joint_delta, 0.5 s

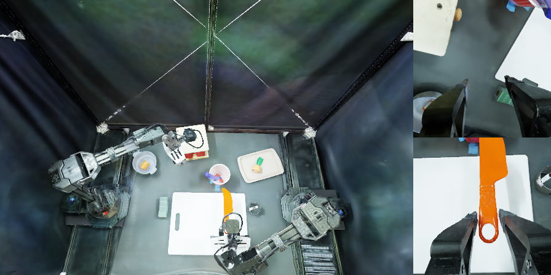R joints 31 20 2 -35 91 129, -93 -92 132, 67 3 -74, 3 -100 -2, 24. L joints 33 2 7 -12 73 2, 180 124 188, -9 -22 -97, -83 -52 20, 46. Camera -165 8 1134, 44 -1 -90, 2 -100 2

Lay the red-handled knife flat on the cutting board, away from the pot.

R549586513471478574476 L460624313454615520501
